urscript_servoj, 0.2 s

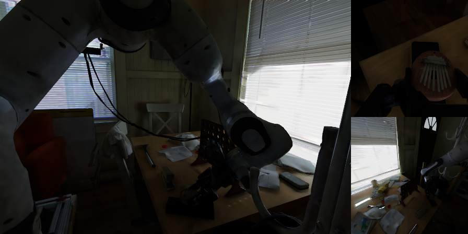R joints 7 39 -16 -105 28 95 10, 450 38 57, -60 42 -68, 55 84 3, 60. Camera 188 -392 430, 41 89 -21, 91 -42 2
servoj([0.1294, 0.6816, -0.2712, -1.8276, 0.4908, 1.6656, 0.1662])
rq_move(81)

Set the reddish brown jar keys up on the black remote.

servoj([0.1274, 0.7221, -0.2744, -1.7922, 0.4853, 1.6550, 0.1908])
rq_move(196)
